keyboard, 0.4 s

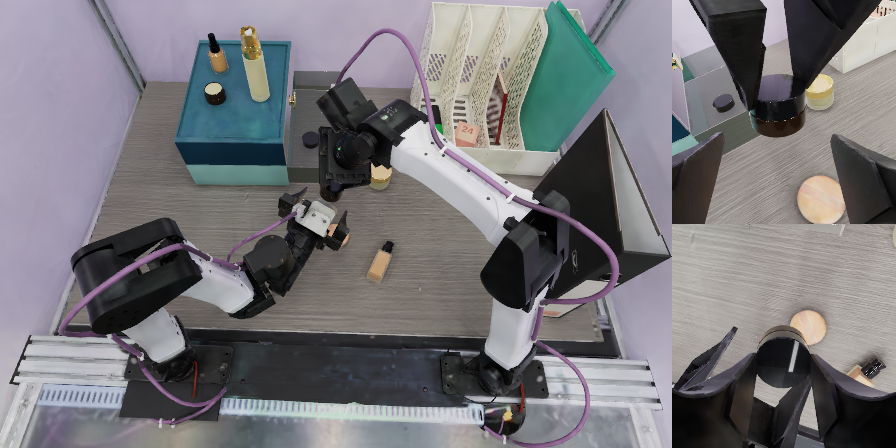R 6 653 453, -27 86 43, 96 23 15, 44. L -12 688 424, 47 -7 88, 87 22 -44, 85. Camera 834, 1 88 48, 100 -1 0

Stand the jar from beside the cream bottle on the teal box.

R> a1 r1 x44 L> d2 f3 w7
